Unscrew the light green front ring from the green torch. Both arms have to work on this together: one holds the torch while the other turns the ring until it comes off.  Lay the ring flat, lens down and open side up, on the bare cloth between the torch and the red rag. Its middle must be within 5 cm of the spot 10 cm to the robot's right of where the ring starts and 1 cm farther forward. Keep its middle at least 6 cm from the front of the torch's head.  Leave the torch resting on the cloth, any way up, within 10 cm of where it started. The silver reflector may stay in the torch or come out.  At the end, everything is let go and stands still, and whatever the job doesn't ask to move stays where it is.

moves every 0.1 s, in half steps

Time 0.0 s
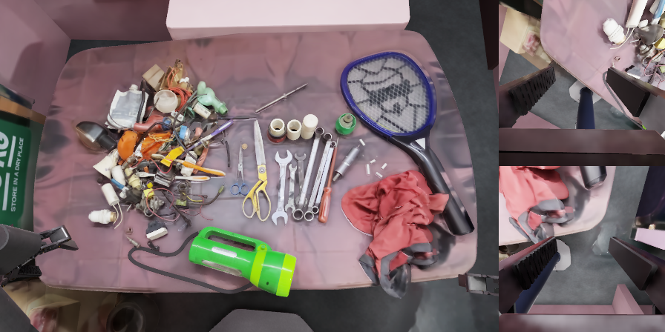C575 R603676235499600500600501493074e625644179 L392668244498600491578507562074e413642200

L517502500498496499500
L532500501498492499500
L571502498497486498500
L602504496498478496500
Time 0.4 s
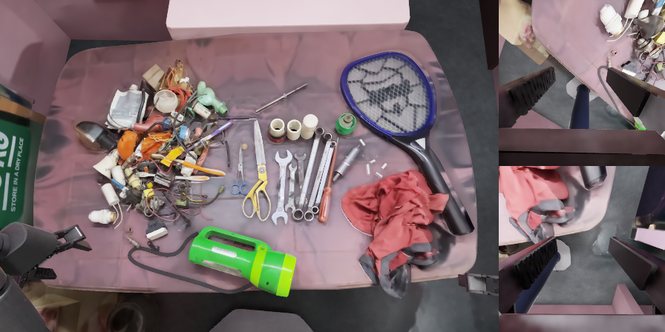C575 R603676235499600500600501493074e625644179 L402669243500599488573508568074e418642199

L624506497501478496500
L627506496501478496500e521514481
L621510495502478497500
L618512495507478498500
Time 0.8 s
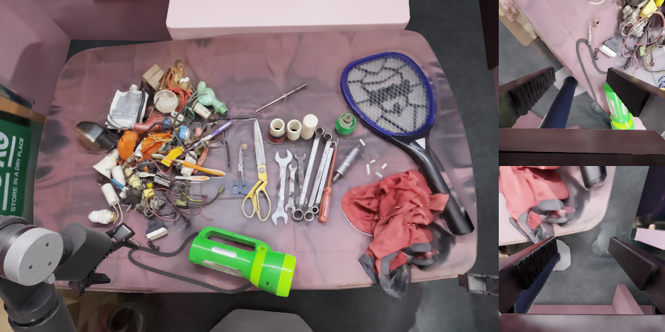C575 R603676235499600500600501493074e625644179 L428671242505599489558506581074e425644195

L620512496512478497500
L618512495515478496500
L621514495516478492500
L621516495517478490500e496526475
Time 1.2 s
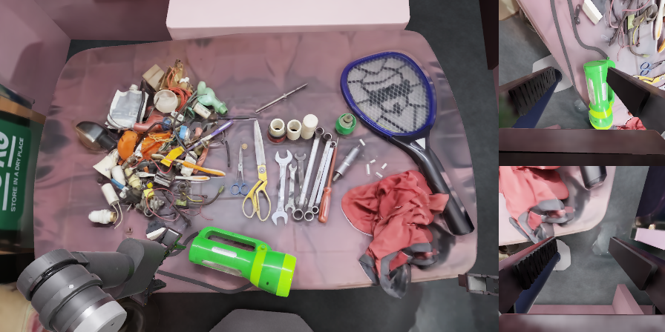C575 R603676235499600500600501493074e625644179 L454674241511599501542494591074e426649189

L616516494519478487500e495530469
L609516493522478484500
L579512494517484487500
L552508494510492490500e486516489
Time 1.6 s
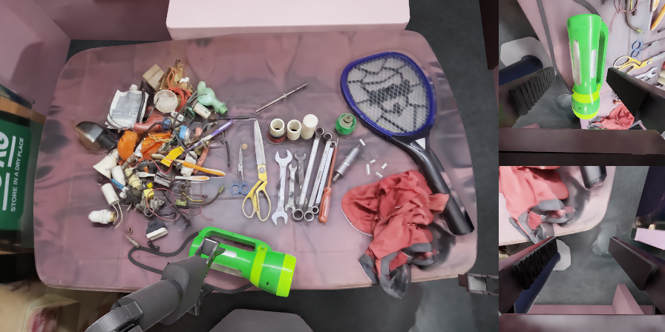C575 R603676235499600500600501493074e625644179 L474677240519597515528480594074e427654183

L523502499505496496500e479506505
hold
L499496502
L499496502
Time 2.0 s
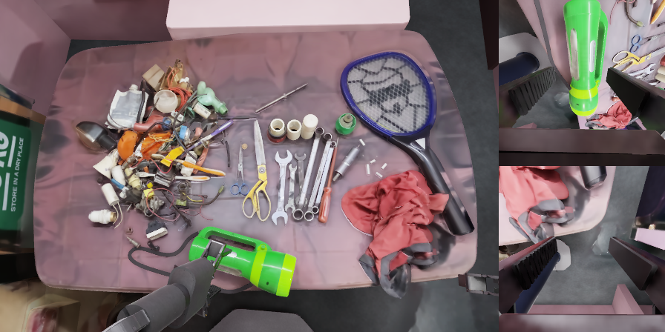C575 R603676235499600500600501493074e625644179 L476678240520596517527478594074e424655183

L500496503
L500496503
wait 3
L503512502501498498500
L506524505502498497500
L510544507506498495500e448522494
L513558509509496494500e432528492
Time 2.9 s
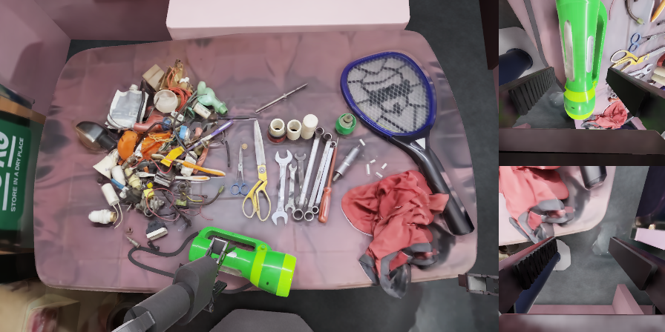C575 R603676235499600500600501493074e625644179 L479683242523595522524473593074e420657182

L500560510
L502552507
L507546508e462504507
L507542508e458500514
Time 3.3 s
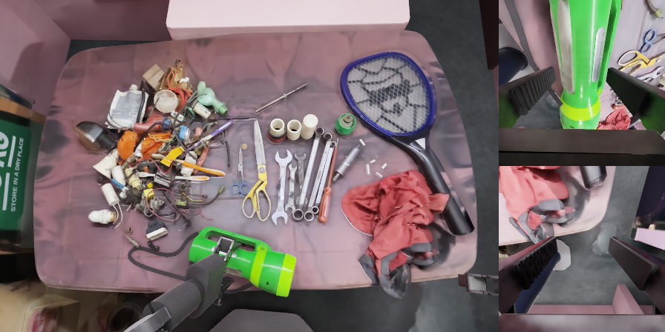C575 R603676235499600500600501493074e625644179 L481693244524594523523472593074e412660181

L497532510
L500522507
L500512503500500500460
L500504500500500500460e485498507
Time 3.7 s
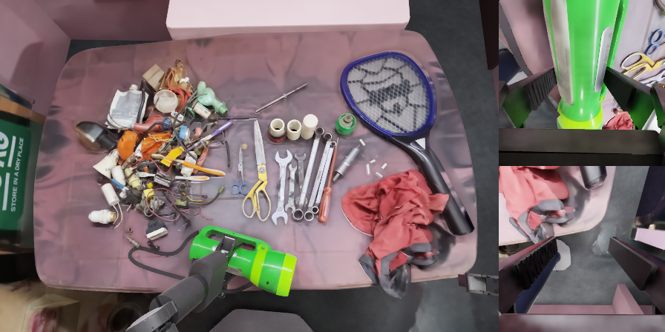C575 R603676235499600500600501493074e625644179 L481697245523594523523472593063e409660182

L500502500500500500460e486498509
L496500502502500501460
L497500500500500500460
L500500500500500500460
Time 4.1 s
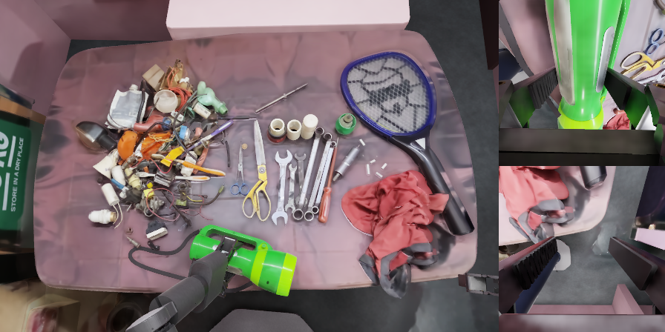C575 R603676235499600500600501493074e625644179 L481697245523594523523471593061e408659183

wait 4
R496498502499496502500 L500484500
R493498502498492503500 L500466500
R485496507498482506500 L504436505501506498490
R478492509497474510500 L511410508505510496490e504462552
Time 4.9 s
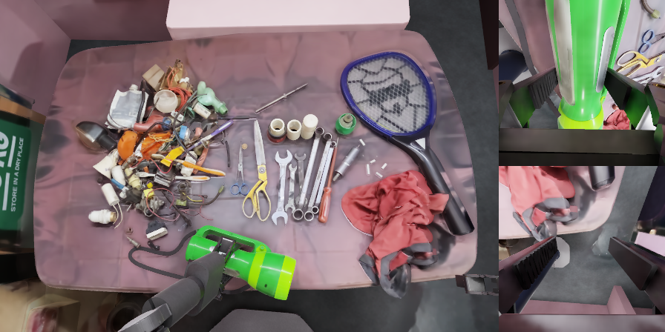C575 R601676236496600498600504503074e625643180 L481689244523595522525472593061e409657187

R473490510496470512500 L523414522509524494490e488456561
R469490512497466515500e511476516 L531430533512536494490
R469492512497464515500e511476516 L530444537516540492490
R474492511498464513500 L533452537519544491490
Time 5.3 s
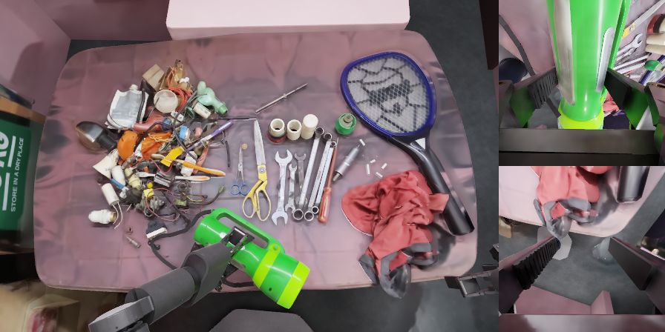C575 R594674238486599493595515529074e626639183 L488675250535591523547462579061e405649196

R469494512498466516500 L531460533519542491490e459468539
R469494512500466517500 L530462530519540491490e458468536
R469496512500466517500 L527468527522540494490
R469498512501466516500 L531470525523538492490
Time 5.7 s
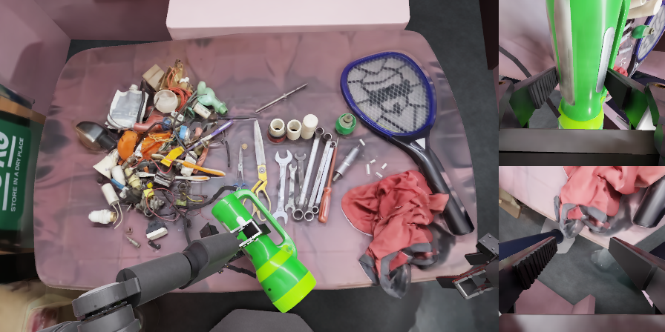C575 R588673240477597488581526552074e625636186 L495668255548585523566448554061e398644202

R468498513503466517500 L532472521524538491490
R468498513503466520500 L529476519527538490490
R469500512503468520500 L528480516527534490490
R469502512504468518500 L531482513527534490490
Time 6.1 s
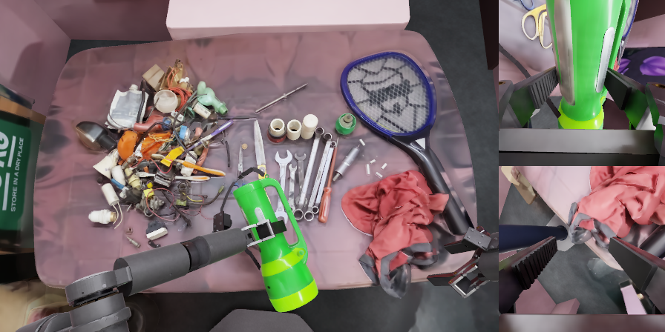C575 R581673243467593484561534572074e624634189 L503663259561576523572435522061e393643203

R467504511504468518500 L531484508530534490490
R467504511505468521500 L530486507533530489490
R467504511506468522500 L529488504534530490490
R469506512507468520500 L530492500533530492490
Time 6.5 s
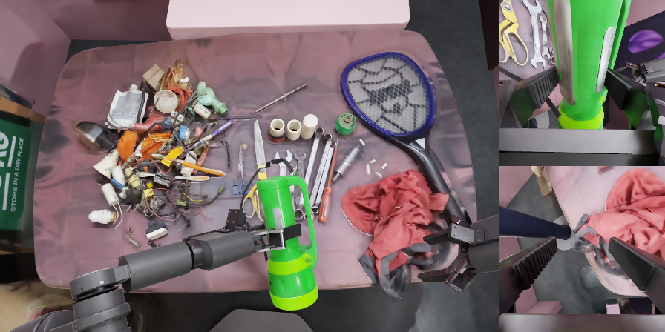C575 R575675245458588479535537586074e622632191 L510659260573564524568428486061e388645202

R469508512507470520500 L530494500533528492490
R467508511509470522500 L530494497534528490490
R467510511509470522500 L530496493534528490490e491518481
R467510511509472522500 L530500493536526492490e494520481
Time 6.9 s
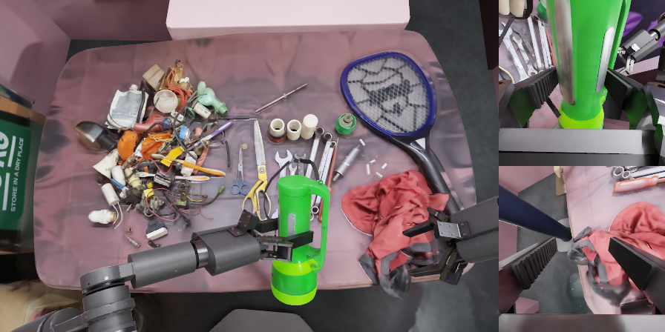C575 R568677248450582474508534594074e619630194 L517658259582553523557433453061e384647199

R466512512511472523500 L532500491537524490490
R466514512512472524500 L531500485537524490490
R467514511512472524500 L529504484537522490490
R467514511512474524500 L530504483537520490490e499520477
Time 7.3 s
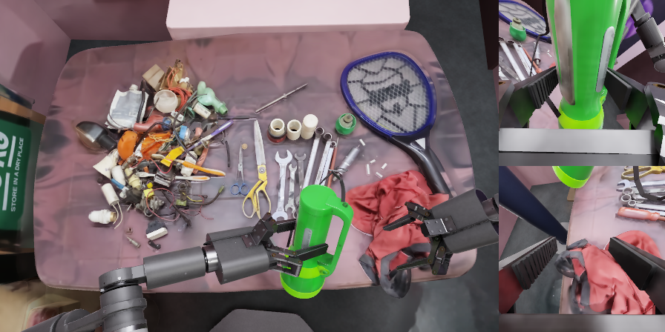C575 R561680250442575470481523595074e615628197 L524657256589539521541447426061e382649196

R466514512512474524500 L530506480539518491490e506526472
R464516511514474525500 L532504477538518488490
R466516510515478523500 L532508474540516490490
R467518508513480522500 L529508474540514490490e503518480
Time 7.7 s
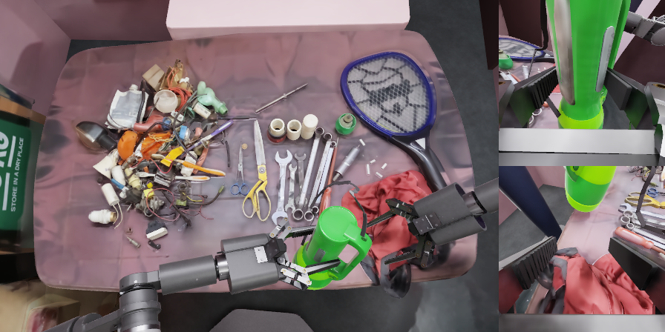C575 R555684252435568467461507592074e610624200 L531658251595526519526471408061e382652193

R468522503510484517500 L530510470541514488490e508520476
R464520498506488512500 L533508469539512487490
R467524491502494507500 L525516473532508491490
R468526486 L517524480524506495490e514516481
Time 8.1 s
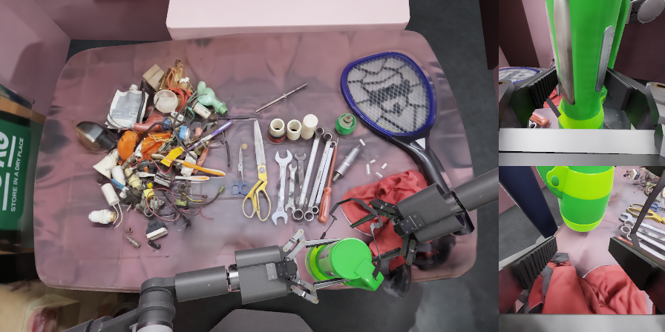C575 R548688252432565465454500589074e605623202 L536660245598514516517497402061e383655190

R472528484 L510530490512504497490e524528468
R473524485 L507530498
R481518489 L502524501
R489512492 L500516500e517516477
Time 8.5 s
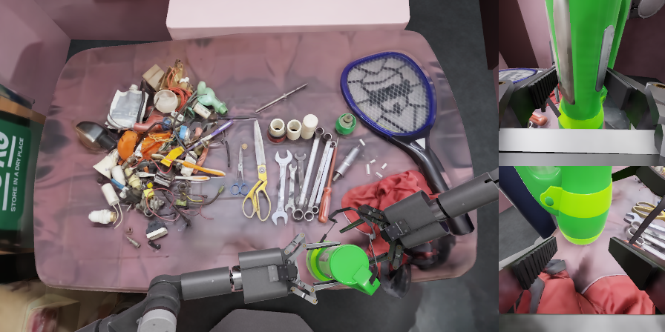C575 R544692250432564465454500589074e604627200 L537666244598512516516500401061e385658185

R495506496 L500504500e514514481
hold
hold
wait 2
R495504496 L502494501
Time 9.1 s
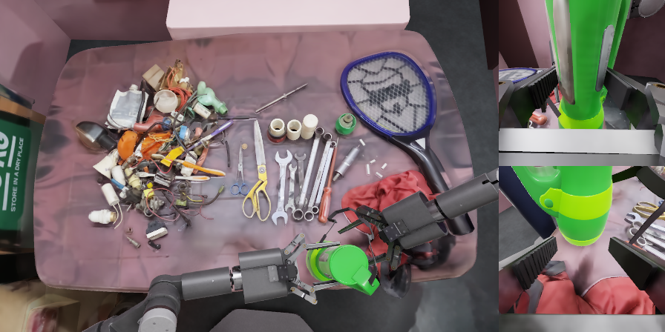C575 R543693249432564465454500589074e603628199 L537666244598512516516499401061e387660183

R492510494 L502490501
R486520489 L500492500
R478526486 Le509508487
R479522487 Le512510484
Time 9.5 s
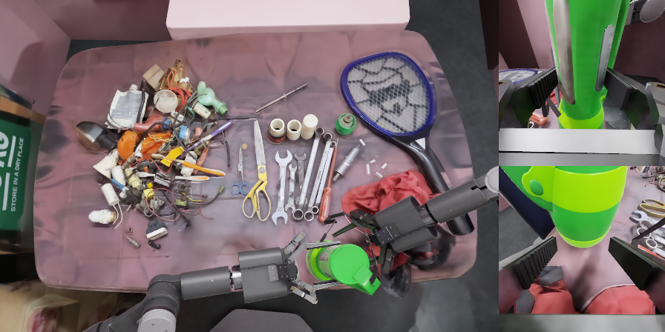C575 R540697248432564465454500589074e602631198 L537665244598512516516499401061e388660183

R486516489
R494508495500500500491
R497504498500500500491
R500502497500506500493 L500500500501496498490
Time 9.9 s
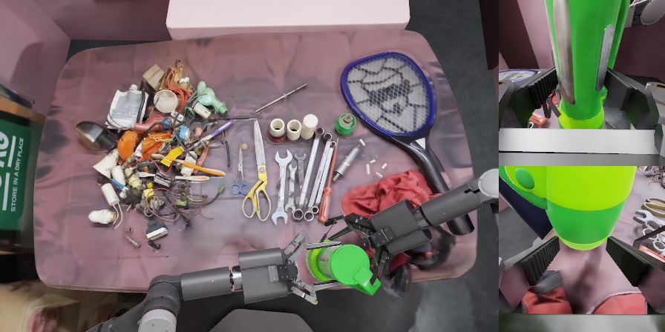C575 R538698247432564466455500589068e602634196 L537665245598512516517500401061e389661181

R501500496500512500500 L499500502501492498490
R503504492500522500500 L500500500501486498490
R504504491500530500500 L500500500500482497490e533540425
R506508485500534500500 L502500497500480497490e551546401
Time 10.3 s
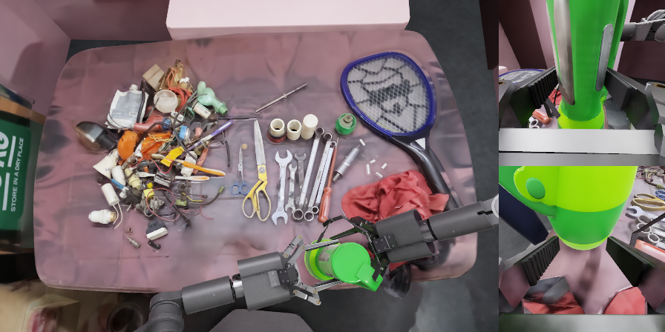C575 R538698246427565478472500596068e607645184 L537665246596510527527501404061e393666171

R505508484500536500500 L503498500499476494490
R506508482500536500500 L502498497501474496490
R504508481500538500500 L502500497498474496490
R500506483500540500500 L501498498498474496490e569512397
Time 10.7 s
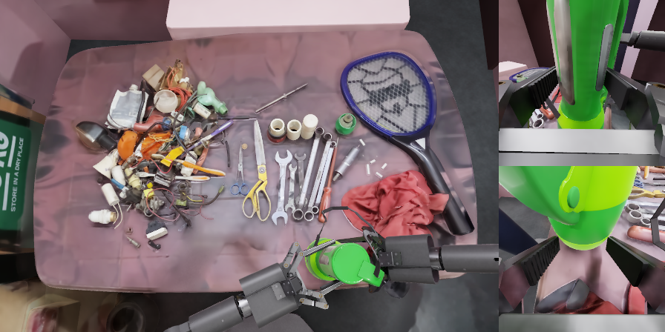C575 R539698245424565500501500600068e611659165 L537665247589509544544502410061e407672148

R500506483500540500500 L501498498498474496490e566504404
R500506483502538501500 L501500496500476497490
R499506482502536501500 L501500498496476495490
R497506483500534500500 L500498500498476496490
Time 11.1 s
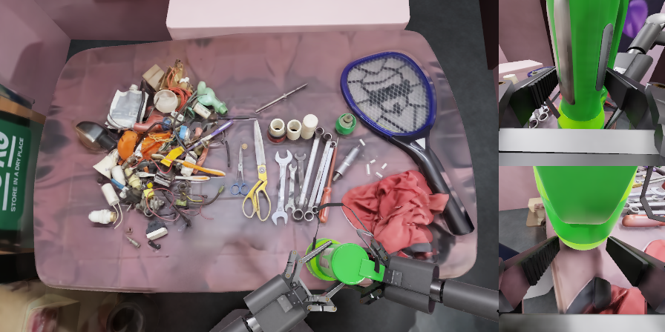C575 R539699242427564522529500596068e611667147 L536665247580508559559502419061e421672131

R496504485500532500500 L500498500498478496490e534488448
R496502489500524500500 L502500497498484496490
R496502489500516500500 L503502492500490500490
R498502493500508500500 L501502496
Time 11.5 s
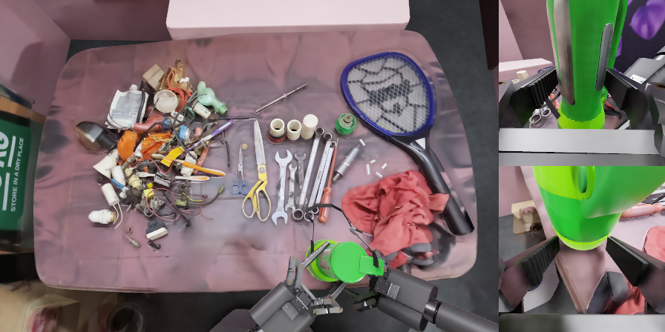C575 R539699241432565534544500590068e607671136 L536665247573507568568501426061e425670124

R501502496
L501494498
L501488498
Re514496501 L501478498e488506513
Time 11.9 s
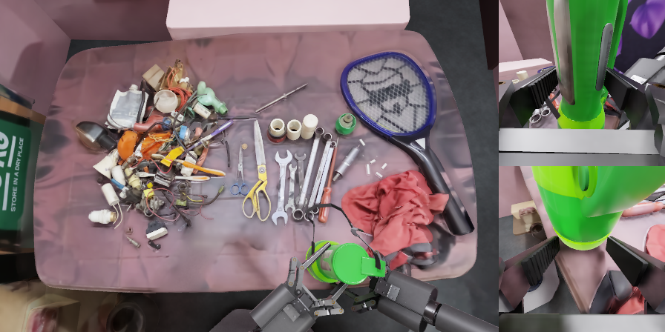C575 R539700240432564534545500589068e607671135 L536664247573508568568501427061e425670125

Re516496502 L498468499e484506518
L501468498
L500472500
L498484499
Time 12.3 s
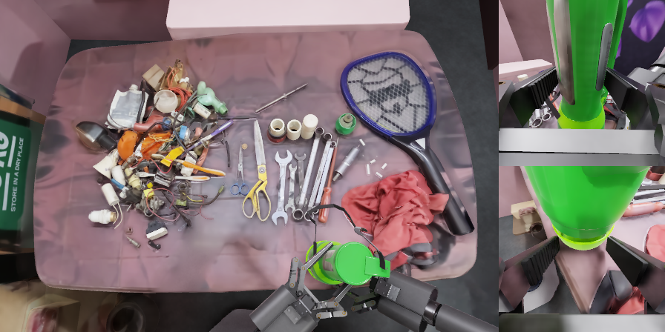C575 R539700240432565534544500590068e609670135 L537659247573508567568500426061e423671127

L498492499e492502507
Le494502505
hold
hold
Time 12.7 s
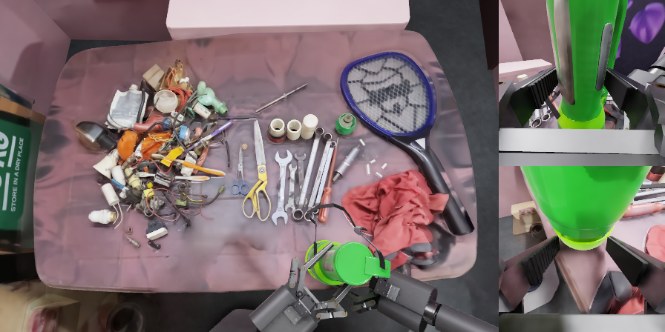C575 R538700240432564534545500590068e609670135 L537659247573508567568499426061e422671128

hold
hold
hold
hold
R504494498500496500507 L500490500
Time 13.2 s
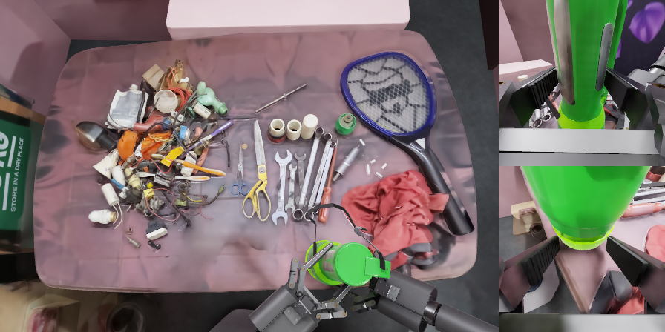C575 R538699240431564534544500590068e609670136 L536658247573508568568500426061e422671128

R508488496500492500507 L500480500
R522474491500486500506 L492472507494498495490
R531464485500478500500 L484468515487496491490e486504532
R542452486501472498500 L471476529476492482490e486504532
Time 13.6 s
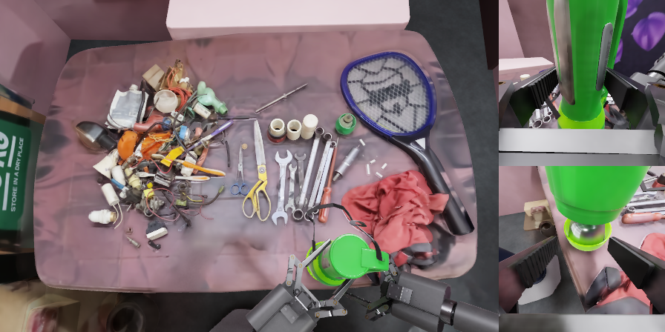C575 R542693237427564524531501595072e615667141 L534653249572509569569489429061e422671131

R546444484501470498500 L460488538469490477490
R546448489501472498500 L454496538470486470490
R540454490501476498500 L453496537473482465490
R528468496501484498500 L460502528468482476490e515496493
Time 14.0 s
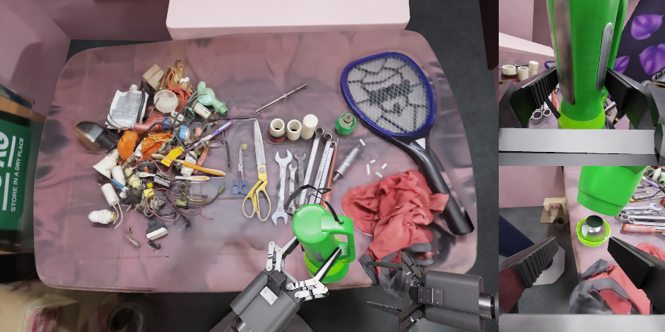C575 R550683233424564510513500599072e624661151 L525653256566511574571459443061e425670131

R518480499501490498500 L467506521466486490490e501500526
R508490499 L478496513465492507490
L484494508460496518490
Re510496497 L487486508459498519490e484478674
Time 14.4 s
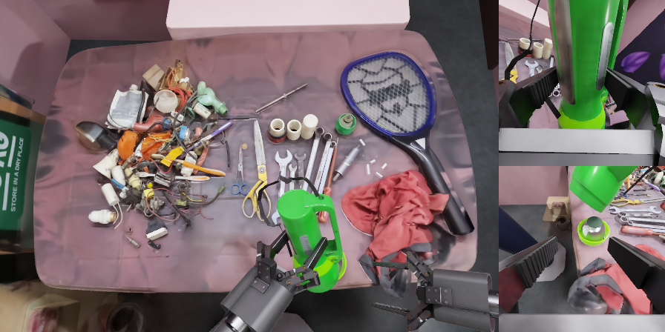C575 R552681233424564507509500600072e626659154 L520656258560539570577448463061e427668145

Re512496497 L489476512461498519490e494458684
L483480517464500526490e519436663
L487478515460498520490
L484476518463494517490
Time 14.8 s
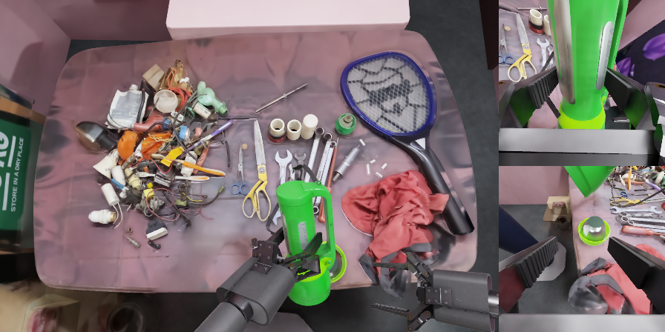C575 R552681233424565507509500600072e627659154 L516656258550568553586453481061e428657177

L480480517462490514490e498408630
L467488518466480505490e491432590
L455490521471470496490
L453502510472464491490
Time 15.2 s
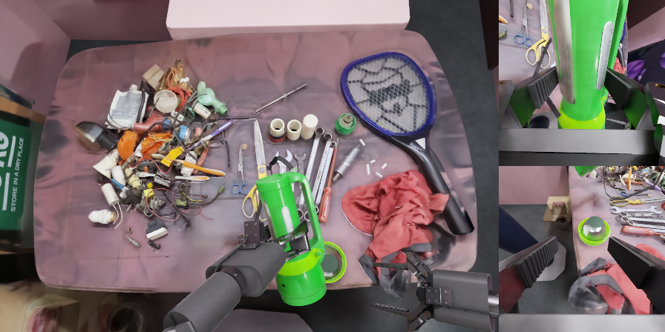C575 R552681233424565507509500600072e627659154 L509655260541582541587452509061e428645193

L454506501473460490490e491488516
L454510496474460491490e488494513
L451512496476460495490
L453518490476460495490
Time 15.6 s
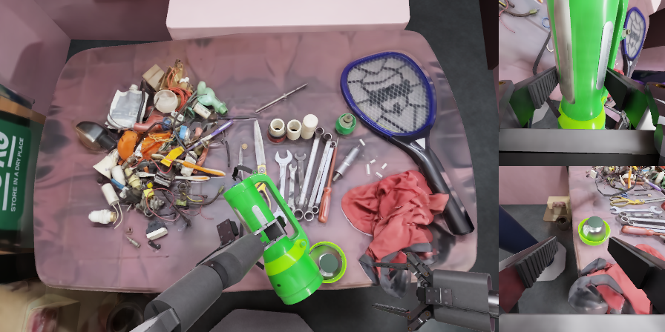C575 R552681233424565507509500600072e627659154 L499658259534587536576452544061e428644194

L457520484478458493490e493504500
L453528480478456496490e487508498
L449532478480458497490
L450538470480456497490
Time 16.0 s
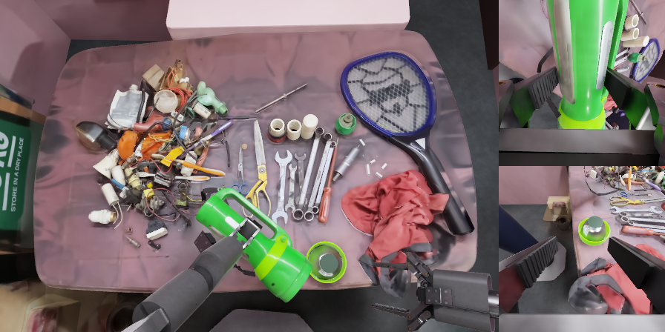C575 R552681233424565507509500600072e627659154 L489663255525591532555459573061e427646192

L450546463478454496490e487524481
Re510496497 L455556460480456497490e474528481
Re511496496 L450564463484458501490
L466582472489472502490
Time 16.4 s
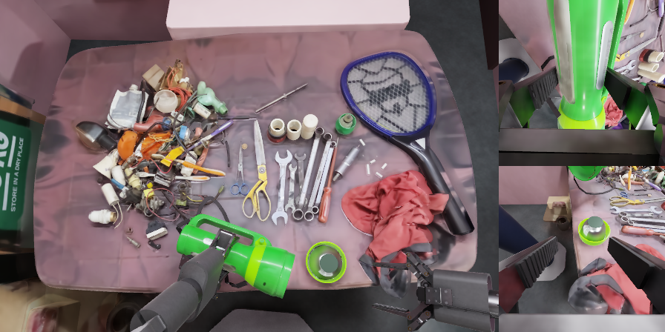C575 R552681233424565507509500600072e628658154 L480675247517595527528469591061e424652187

L481596479493484500490e448540469
L487594488494492501490e435534484
L485590497
L490566500
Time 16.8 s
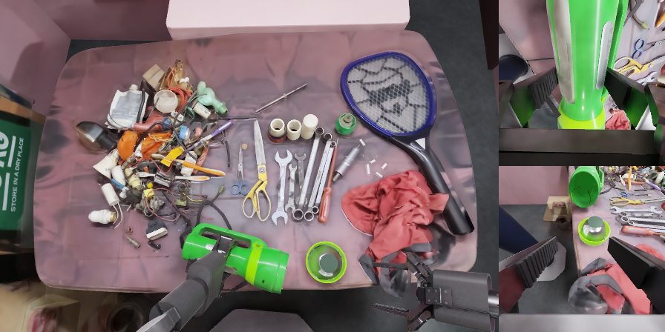C575 R552681233424565507509500600072e628658154 L478692245516595525523472593061e415658182

L492546497
L496526499e464502511
L497516498e464496518
L492506504503502502514
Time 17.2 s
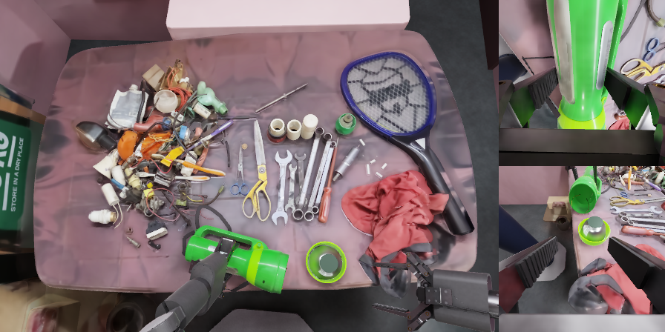C575 R552681233424565507509500600072e628658154 L479697245516595525522472593061e410659183

L496502502502500501514
L497502500500500500514
L497502500500500500507
hold
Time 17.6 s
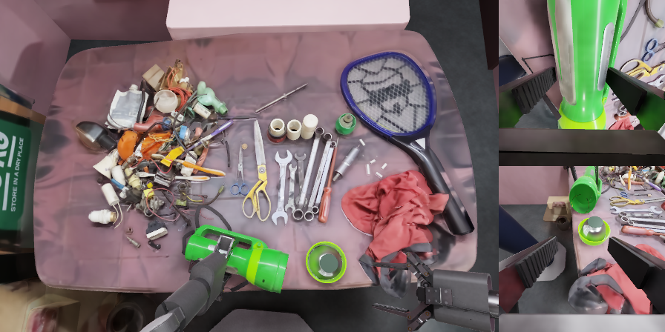C575 R552681233424565507509500600072e628658154 L478697245516595526523471593072e410659183

hold
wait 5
L498484496
L496470492
L493444485
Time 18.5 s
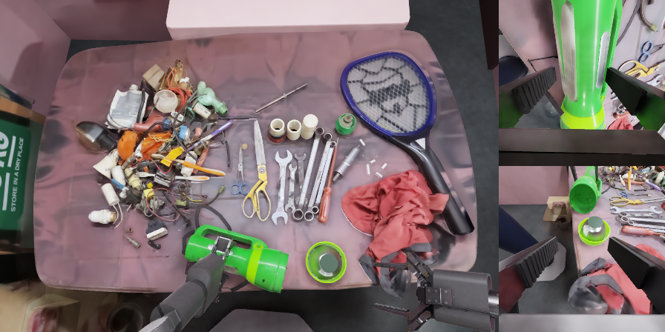C575 R552681233424565507509500600072e628658154 L476693244516595526523471593072e411659183

L490424480
L495434486e517482520
L499452492e579502464
L501476496
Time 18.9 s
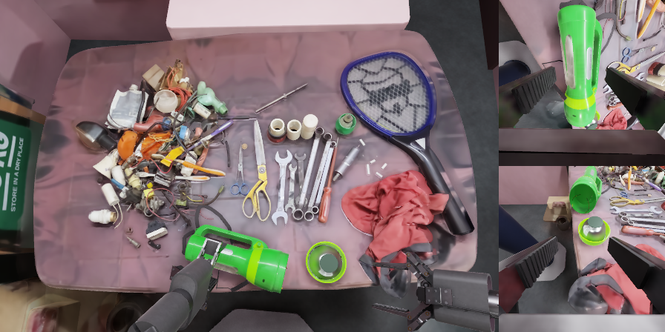C575 R552681233424565507509500600072e628658154 L474681242514595527524470592072e419658181

L519496481495498494500e520500490
L506500495e479496522
Le479496519
Le486498512
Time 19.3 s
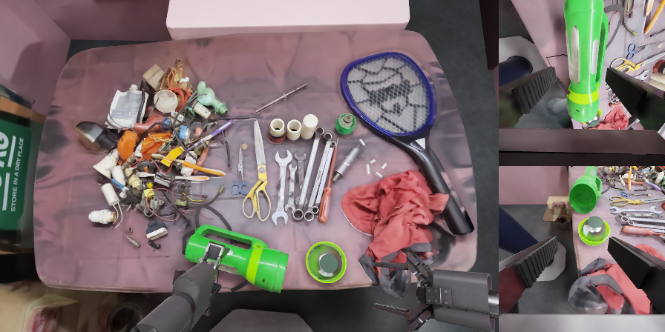C575 R552681233424565507509500600072e628658154 L475681241515596525523472593072e423658179

Le489498512
Le486496512
Le486498512
Le489498512
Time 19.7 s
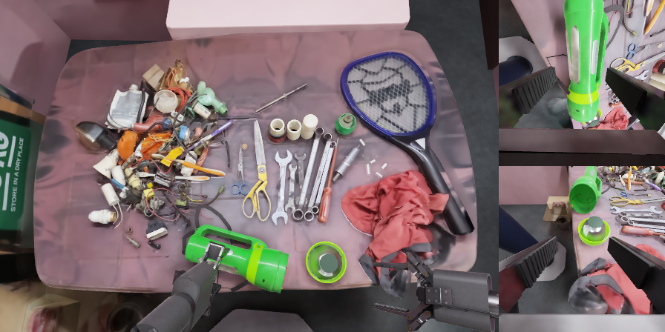C575 R552681233424565507509500600072e628658154 L475681241515596525523472593072e423658179

Le489498512
Le489498512
Le489498512
Le489498512
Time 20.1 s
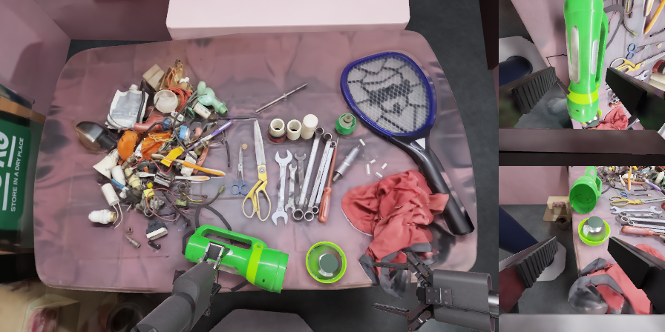C575 R552681233424565507509500600072e628658154 L475681241515596525523472593072e423658179

Le489498512
Le489498512
Le489498512
Le489498512
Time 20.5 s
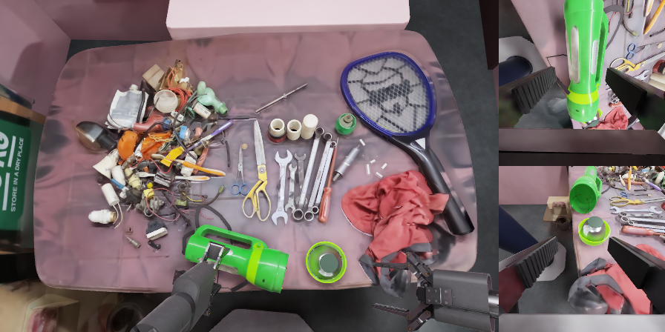C575 R552681233424565507509500600072e628658154 L475681241515596525523472593072e423658179

done
